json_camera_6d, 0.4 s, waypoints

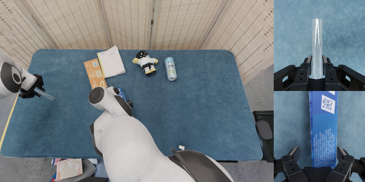R -73 114 861, 24 30 92, 89 -44 -8, 72. L -500 5 780, 1 40 92, -43 83 -36, 19. Camera 868, 0 -40 -92
{"right": {"position": [-0.073, 0.114, 0.861], "rotation": [-0.380, -0.846, 0.374, 0.895, -0.439, -0.084], "gripper": 0.072}, "left": {"position": [-0.500, 0.005, 0.780], "rotation": [0.904, 0.389, -0.180, -0.428, 0.830, -0.358], "gripper": 0.019}}

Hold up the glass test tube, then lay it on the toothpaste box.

{"right": {"position": [-0.141, 0.136, 0.851], "rotation": [-0.380, -0.847, 0.371, 0.895, -0.438, -0.085], "gripper": 0.049}, "left": {"position": [-0.500, 0.005, 0.780], "rotation": [0.904, 0.389, -0.180, -0.428, 0.830, -0.358], "gripper": 0.000}}
